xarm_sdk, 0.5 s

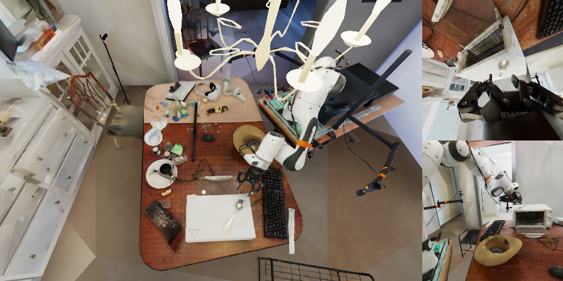R 716 399 274, 62 33 -71, -49 87 -1, 58. Camera 991 578 1195, -24 -49 -84, -90 43 0
arm.set_servo_cartesian([716.1, 399.3, 274.2, -179.0, 44.4, -150.1])
arm.set_gripper_position(559)

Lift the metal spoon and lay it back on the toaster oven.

arm.set_servo_cartesian([722.5, 426.7, 256.9, -179.8, 44.1, -149.4])
arm.set_gripper_position(552)
